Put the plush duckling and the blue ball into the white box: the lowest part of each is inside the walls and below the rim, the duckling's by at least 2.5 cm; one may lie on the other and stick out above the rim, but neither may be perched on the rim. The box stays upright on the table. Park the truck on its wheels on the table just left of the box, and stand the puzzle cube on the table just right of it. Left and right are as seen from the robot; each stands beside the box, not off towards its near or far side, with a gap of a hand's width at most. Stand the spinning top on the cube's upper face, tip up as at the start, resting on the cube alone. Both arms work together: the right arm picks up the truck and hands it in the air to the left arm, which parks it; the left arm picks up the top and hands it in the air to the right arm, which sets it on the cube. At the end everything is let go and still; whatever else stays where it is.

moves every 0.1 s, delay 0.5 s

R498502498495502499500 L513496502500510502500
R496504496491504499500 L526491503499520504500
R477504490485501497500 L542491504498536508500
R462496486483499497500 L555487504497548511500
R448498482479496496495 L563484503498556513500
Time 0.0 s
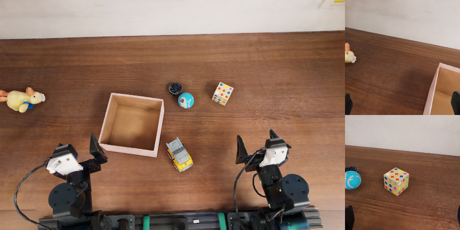C569 R562657297485516598599494516093 L433654290474516595595489528093

R445502482476496497495 L568480501500560513500
R441502482475496497500 L568479498502561513500
R436502481474494498500 L566479497503560513500
R438499484478495500500 L562480495503559512500
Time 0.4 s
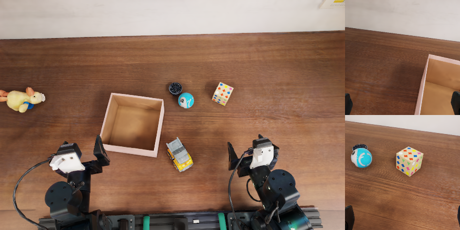C569 R553665293478535591596493526093 L438656291488522597599493513093

R441498486480494502500 L558480495505558511500
R455493491486496504500 L553476498508557510500
R465491495491497505500 L550474502510557509500
R478490498496498505500 L544473508513551507500
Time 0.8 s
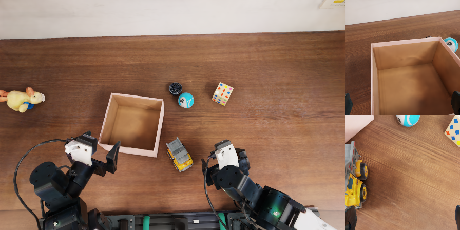C569 R533672283474568569589490544089 L454657293537535586592497461093

R485489499499499505500 L538474514516546504500
R489489500500499504500 L528479515516533501500
R490488501501499504500 L520483517516522499500
R490488502501500504500 L512486511513512498500
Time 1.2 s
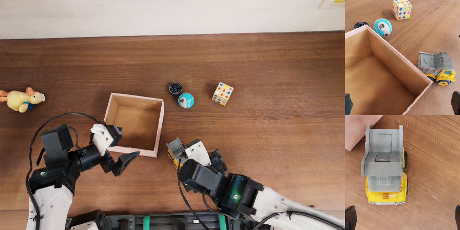C569 R518675279475583551586495551089 L472657291576550542555487417093

R490488502501500504500 L508488507508506497500
R492491502501500503500 L505490504505503497500
R496495501 L504490503504502497500
R498498500 L504490503503502497500
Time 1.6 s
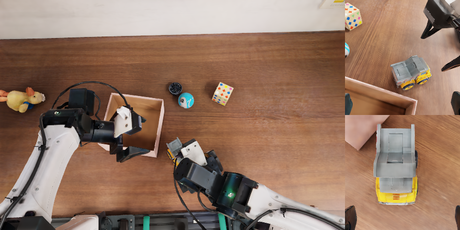C569 R516676278474584548586497551089 L484653294584553507514491401093

L504490503503502497500
L504492503502502497500
L503495501
L502497500
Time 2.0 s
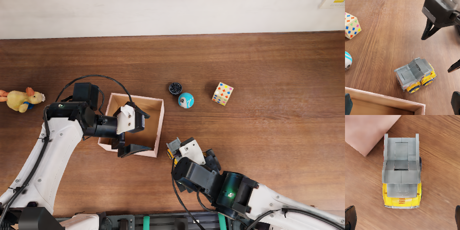C569 R514673279472583548586499551089 L485652295584553505508497400093

L501498500
hold
hold
hold
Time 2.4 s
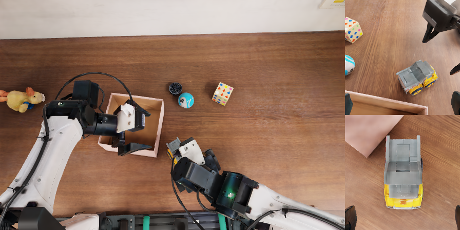C569 R514673279471583548586500551089 L486650296585552505506500400093

hold
R503513499
R505527497500500499500
R503540501500500499500
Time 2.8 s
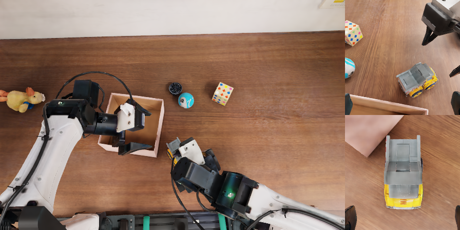C569 R514673279471583548586500551089 L486650296586551505506500400093

R504551503499500497500
R503546506499500497500
R504541506498500496500
R507532504498500495500
R511526500498500494500
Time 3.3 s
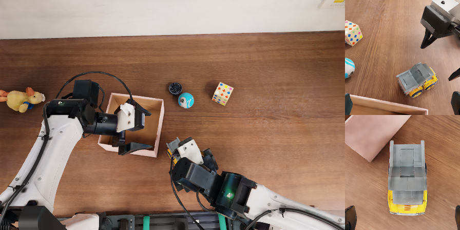C569 R512675279468581550586502552089 L486650296586551505506500400093

R512518498498499495500
R512513499499500497500
R511510499
R512510499499500497500
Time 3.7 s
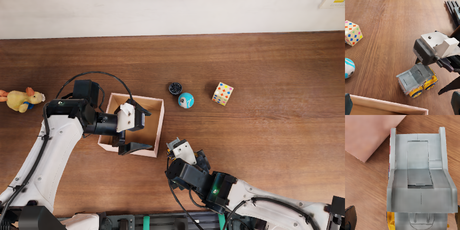C569 R508687282468580550586502552089 L486650296586551505506500400093

R512510499499500497500
R512510499499500497500
R509508499500500498492
R505504499500500499492
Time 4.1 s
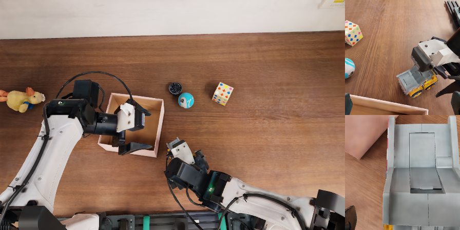C569 R508690282469582549585501552089 L486650296586551505506500400093

R503502500500500499484
R501501500500500499484
R501500500500500500484
R501500500500500500484
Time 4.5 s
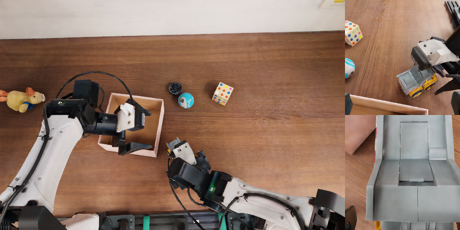C569 R510691281471582548586500552087 L486650296586551505506500400093

R501500500500500500484
R500500500500500500484
R500500500500500500492
R496486498501491501492
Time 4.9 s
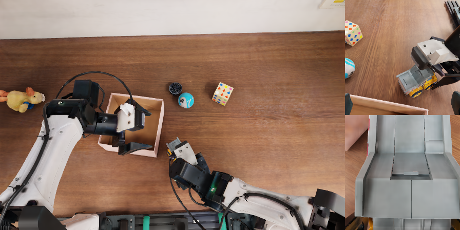C569 R511692281471583548585500552065 L486650296586551505506500400093

R491472496502482503492
R489460498501468502490
R487455500500456500490
R487453507499448500490
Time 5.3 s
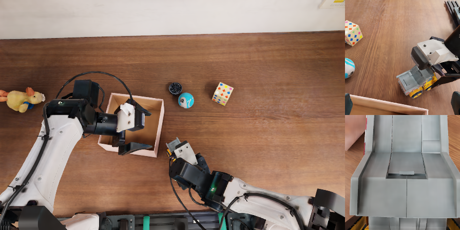C569 R511692281471583548585500552061 L486650296586551505506500400093

R484448512499442504490
R483442517501441509490
R482439520502442512490
R481441523504448513490
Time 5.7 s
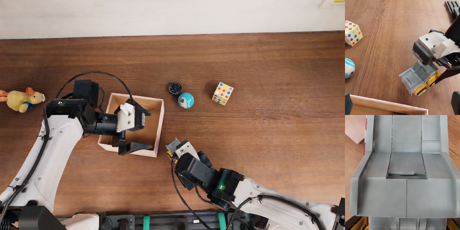C569 R513687281466585541576499565061 L486650296586551505506500400093

R480443526507455514490
R481453523509468513490
R483462521510479512490
R487474512507488509490
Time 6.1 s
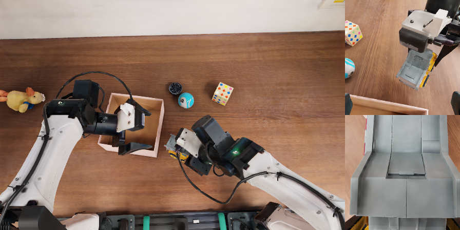C569 R516676286457589513540505592061 L486650296586551505506500400093

R490482506504493507490
R492487502502495505490
R492488502501497505490
R492488502500498504490
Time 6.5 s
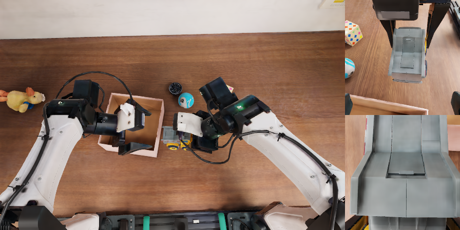C569 R513662295449586496503506600061 L486650296586551505506500400093

R493488502500499504490
R494490502500499504490
R496493500
R498496500
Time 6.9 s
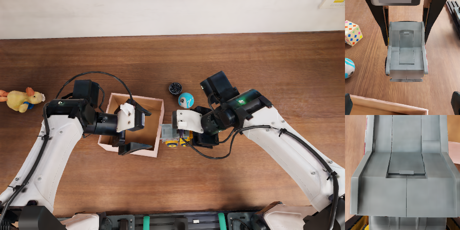C569 R513660296447584496495502600061 L486650296586551505506500400093

hold
hold
hold
hold
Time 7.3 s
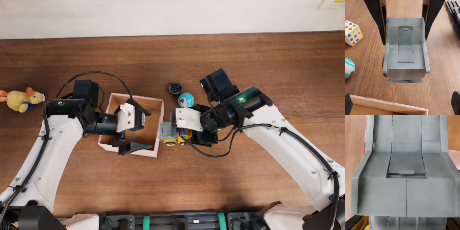C569 R511658297444583495494502600061 L486650296586551505506500400093

L509509497499498501494
L517518495498497501494
L527522492495497501495
L532520493494497501500
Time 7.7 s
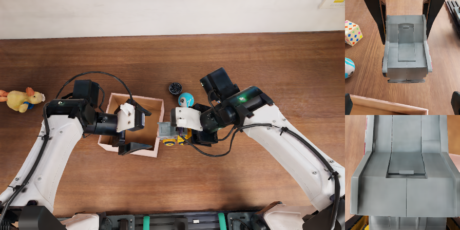C569 R511657297443582495494502600061 L486650296586551505506500400093

L525512493494498500500
L515507490493498501500
L505504492495498501500
L501503494497498500500
L499502495
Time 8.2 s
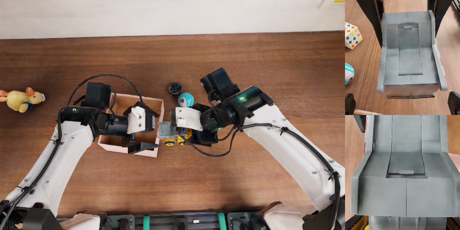C569 R511657297443582495494502600061 L493655298586551506504505400086

L499502495
L499502495
L499502495
L499500496
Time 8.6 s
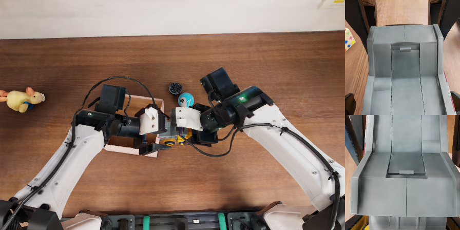C569 R511657297443582495494502600061 L499656296585552504504500400086

L499499498
L500499499501500500492
L500500500500500500492
L500501500500500500484
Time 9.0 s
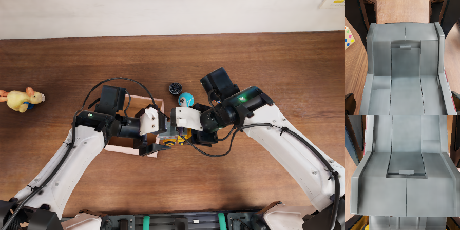C569 R511657297443582495494502600061 L499657296585552504505499400086

L500501500500500500484
L500501500500500500484
L500500500500500500484
L500500499499500500484
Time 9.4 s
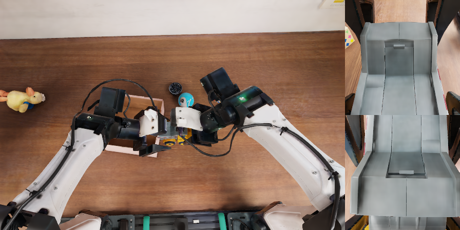C569 R511657297443582495494502600061 L499657295585552504506499400080

L500500499499500500492
R500501500500500499528 L500500499500500500492
R501501499500500499528 L500500499500500500492
R509496497501499500516 L493499499500499500490
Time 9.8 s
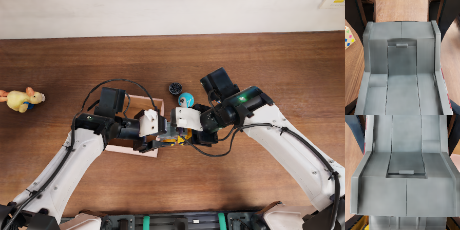C569 R511657296443582494494502600061 L499657295585552505506500400061

R518491495501498500500 L487497500500497500490
R534490504501502500500 L464498505501489499490
R543487513503505501500 L442499511502482499490
R545501526501514500500 L429499515503478499490
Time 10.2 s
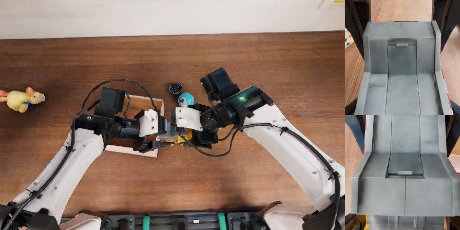C569 R511657296443582495494502600079 L499657295585552505506499400061

R542518534499521498500 L428497517506479499490
R523524547499530498500 L426496523507479499490
R509529557498538497500 L424496527506479498490
R491531553494544497500 L423496527506479498490
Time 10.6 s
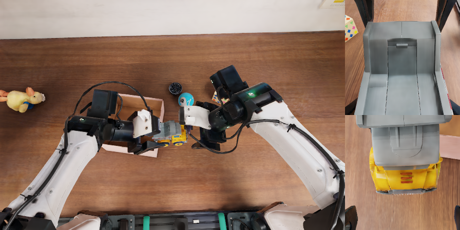C569 R519657298445583495498505600088 L491658296584553511515496401061

R480530549492547498500 L422495525506478499490
R472530536490542498500 L424497521506477500490
R471527531491538498500 L426500519506476500490
R481521520493528497500 L436512517505474499490
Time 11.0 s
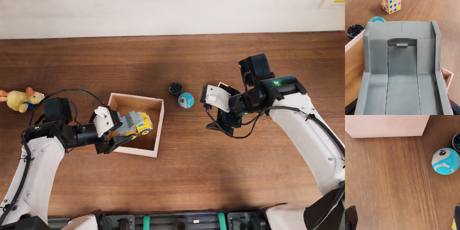C569 R530658315446583515522497598088 L465659301576555535544496410061

R488516511495519497500 L446522514504473498490
R496509504498511498500 L469542505500474494490
R497504502500506499500 L483556500497474491490
R497502501500503499500 L495562494494480489490
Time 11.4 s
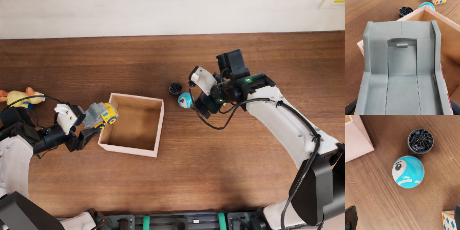C569 R523667332457585531557499582088 L439661307562555556568499427061

R496502499 L502564491491485488490
R496502499 L503556491490490489490
R496502498 L502545493491494491490
R497502499 L501530496494497494490
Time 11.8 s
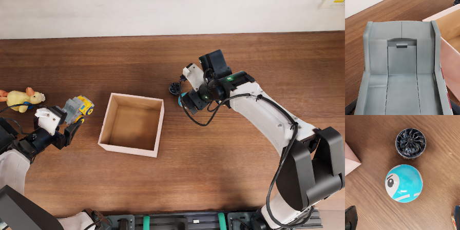C569 R519672335465587534571501570088 L421668313540548578584515448061

R498502499 L501521498496498496490
L500512499497499498490
L500508499
L500506500
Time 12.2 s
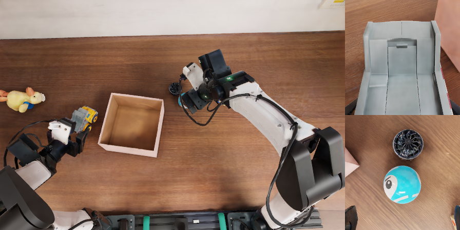C569 R519672336466587535573501569088 L421686311531549581592506461061

L500506500
L500506500
L500506500
L500504500499500499527
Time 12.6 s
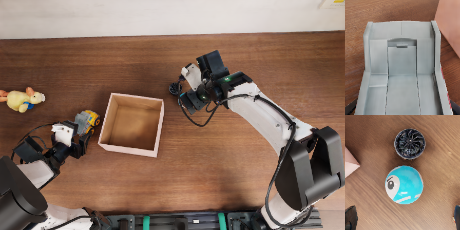C569 R518672335467588535573501569088 L421691310531551580593501463061

L499503500499500499527
L499502501500500500517
hold
L498499502
L498498502
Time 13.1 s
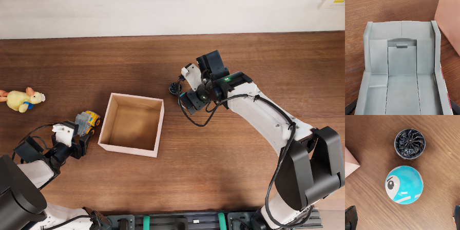C569 R518672335467588535573501568088 L422692310532551580593500463066

L498498502
L498498502
L498498502
L499498501
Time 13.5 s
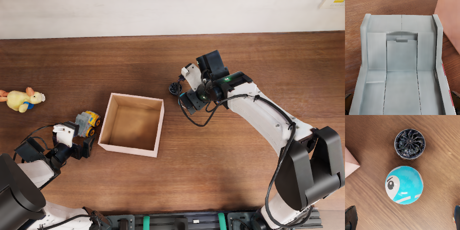C569 R518672335467588535573501568088 L422693309532552579593499463087

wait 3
R499514499 L496486501498492498500
R499527499499500499500 L492473501496484496500
R495541501498500499500 L490459498492470491500
R493549505497501499500 L492457491487459484500
R493547505497501499500 L478459493485451481500
R496542501496501498500 L460460499487447482500
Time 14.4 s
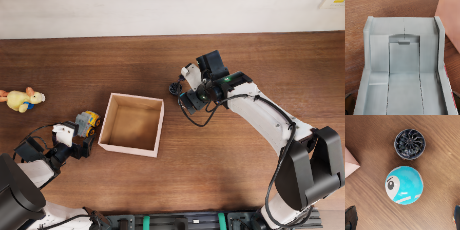C569 R518672336466587536573500569088 L421693310532552579593499463087

R501533496495501497500 L436477500486444484500
R503526493495501497500 L423490497486443485500
R504516494496501498500 L421503494484443484500
R504510495497501499500 L422509493484443484500
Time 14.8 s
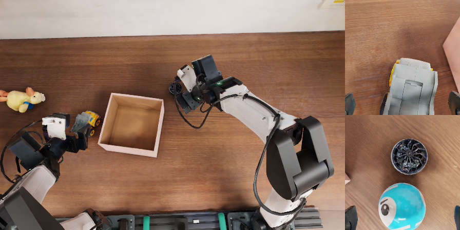C569 R514681340464585539572499569088 L420678311515555582599492488087

R504508495 L426504501485443487505
R503508495 L429499507485443489505
R504508495 L434496518485444491500
R504508495 L438494527486445492500
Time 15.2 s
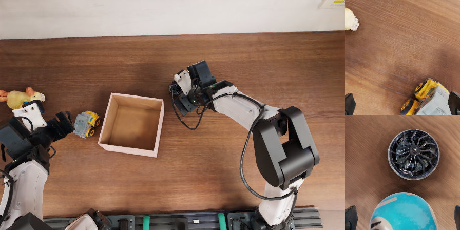C569 R513690341465586536572500569088 L405670312487567573589476538087

R504508495498501499495 L444491533490451496500
R503506495498501499495 L447490534493456499500
R502504497499501499490 L456488530499468503500
R501501499500500499490 L463487528503478506500
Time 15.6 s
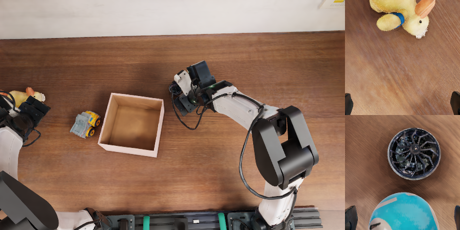C569 R513690341465586536572500569088 L384672315469585544552477582092

R501501500500500499490 L478492512502487505500
R501500500500500500490 L488497502500493504500
R500500500500500500490 L495503494497496502500
R500500500500500500490 L496504494496497502500
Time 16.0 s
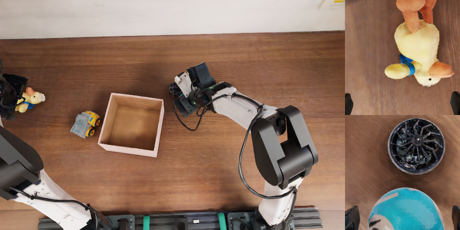C569 R514692340466587535573501569081 L368670328465592516509487599092

R500500500500500500490 L496504494496497502500
R500500500500500500490 L496504494496497501500
R500500500500500500490 L498505495496498501500
R500500500500500500490 L498503497
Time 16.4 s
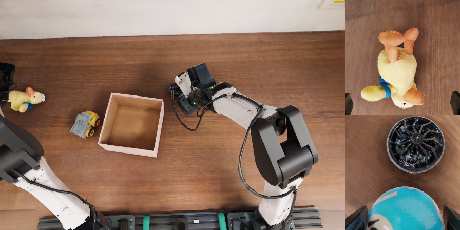C569 R514692340466587535573501568065 L362666335460590516498482598092

R500500500500500500490 L499501498
R500500500500500500490
R500500500500500500495
R500500500500500500495
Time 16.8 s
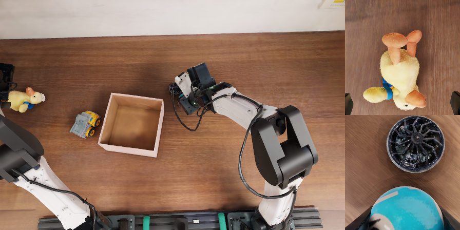C569 R514692340466587535573501568051 L361667334459590513496484599092

R500500500500500500495
R502480498503501501505 L498510500
R504459497505503503500 L495519500500499499500
R509440491506506503500 L490533500
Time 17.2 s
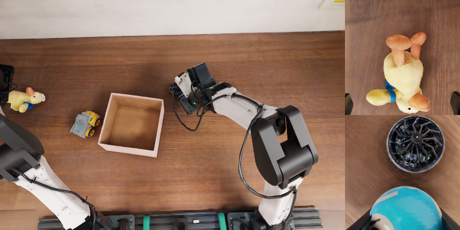C569 R514692340466587535573501568049 L360667333458590511495485599092

R512423488507509504500 L487547498497498497500
R500417494509511505500 L488550500497499497500
R487420499510513506500 L486546502499499498500
R463436500509513505500 L487537500
R449445499509514505500 L491533498
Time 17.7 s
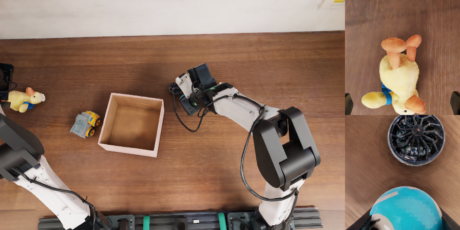C569 R515690338467588534574501567049 L359668335457589513495483598092

R438457496510514506500 L495528495
R434469497510515506500 L497523493497501497500
R434489496509515506500 L498517492498501497500
R434500497509516507500 L498512493
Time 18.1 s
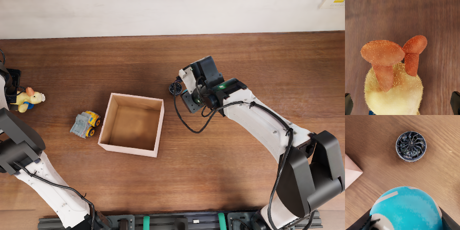C569 R514671334469586541580500561049 L356681338457589513495483598092

R436511497510515507500 L498509493
R436517498510515508500 L499509493
R455536496508513505500 L499509493
R472550496506512503500 L499509493
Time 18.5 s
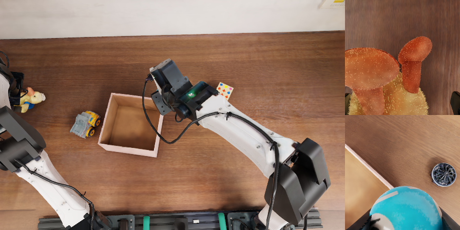C569 R491661329469581550584498555049 L355687339457589512494484599092

R491547501504509502500 L499505495499501498495
R502544503503507500500 L500502499500501499495
R504528504502505500500 L501500501501501500490
R501514505502503500500 L501500501500500500490
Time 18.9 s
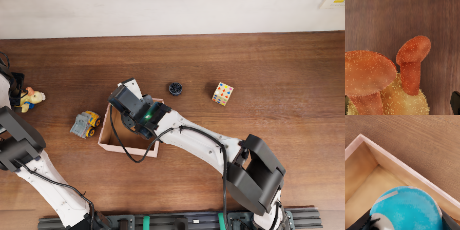C569 R468672324470576558588499547049 L354688339457590512494484599092

R500503504502502500500 L501499500500500500490
R500498504 L501497501500500500490
R500497503 L500497501500500500490
R500497503 L500496501500500500490
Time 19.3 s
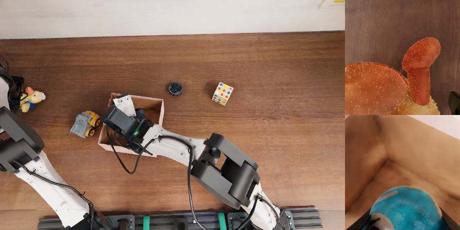C569 R463688323472573562591499541049 L354690337458590511494485599086

R500497503 L500496502501500501490
R500498503 L499496503501500501490
R500498503502501500522 L499496503501500501490
R499498502501501501522 L499496502501500501490
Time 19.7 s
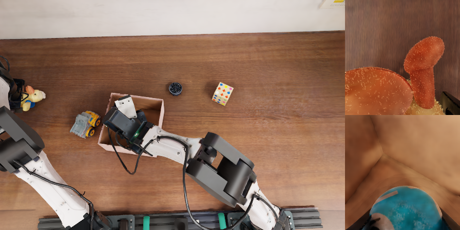C569 R463691323473573563591499540049 L354691337459590511494485599070

R499498501501501501511 L499496502501500501490
R499499501 L499496502501500501495
L498496502501500501495
L498496502501500501495
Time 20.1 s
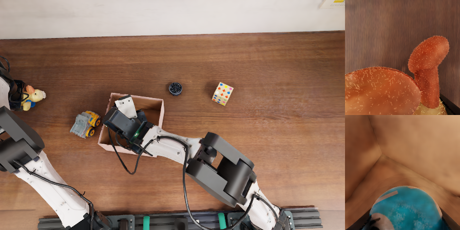C569 R463691324474573564592499540053 L354691337459591510494486599057

L499497501501500501505
hold
hold
hold
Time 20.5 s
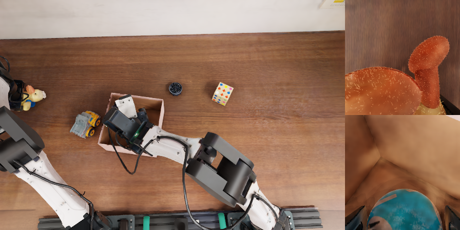C569 R463691324474572565592499539070 L354691337459591510494486599056

hold
R497470502501503503500 L499475502503505502500
R495440505503506506500 L499450506506510505500
R500425504502511506500 L516439507508520506500
